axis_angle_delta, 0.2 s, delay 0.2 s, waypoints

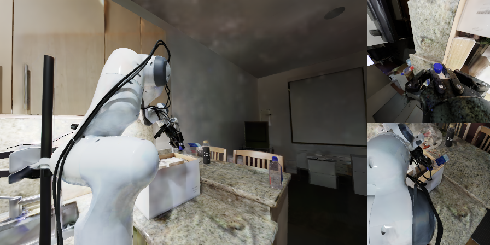R 517 292 355, 23 -54 -81, 4 84 -54, 30. Camera -84 -341 502, 70 71 3, 71 -70 -4

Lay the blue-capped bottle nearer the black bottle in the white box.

position: -3.4 6.3 -3.1; rotation: 0.50 -0.50 -0.71 5.6; gripper: 0.0
